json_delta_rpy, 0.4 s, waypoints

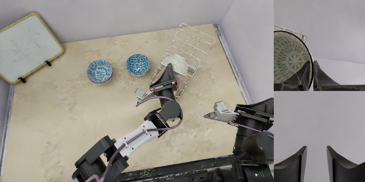R 234 -451 234, 81 -58 -10, 26 20 94, 31. L 435 -177 192, 100 5 7, -8 34 94, 5. Camera 143 -16 738, 36 -4 -93, -15 -99 -1

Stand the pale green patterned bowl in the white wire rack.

{"right": {"grip": 0.37}, "left": {"position": {"x": -0.9, "y": -3.2, "z": -10.1}, "rotation": {"roll": 3.4, "pitch": 1.3, "yaw": 0.0}, "grip": 0.00}}
